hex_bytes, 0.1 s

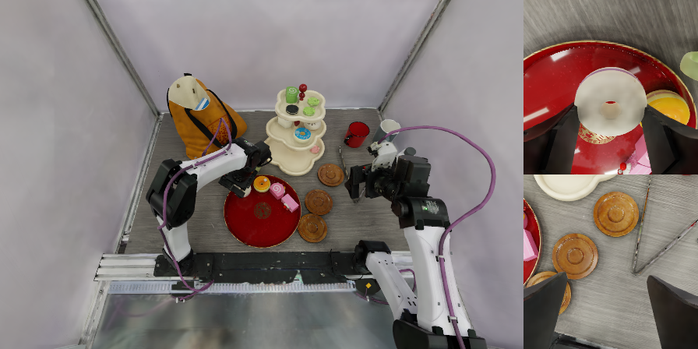R 297 633 335, -21 61 77, 97 0 26, 82. L -94 775 386, -34 93 15, 44 2 90, 61. Camera 854, -2 87 50, 100 2 0

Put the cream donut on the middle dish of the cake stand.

80080080080080080009A8017FB8028098017FE695
